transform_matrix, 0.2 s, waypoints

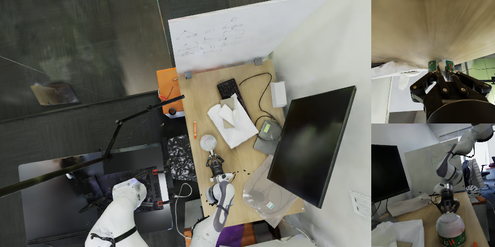R 550 152 41, -5 86 -50, -100 -5 1, 18. Camera 401 348 1142, 0 4 -100, 99 -17 -1
matrix: 0.014 -0.999 -0.052 0.550 -0.500 -0.052 0.865 0.152 -0.866 0.013 -0.500 0.041; gripper: 0.018

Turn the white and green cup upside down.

matrix: 0.057 -0.992 -0.110 0.544 -0.476 -0.124 0.871 0.166 -0.878 0.003 -0.479 0.043; gripper: 0.005
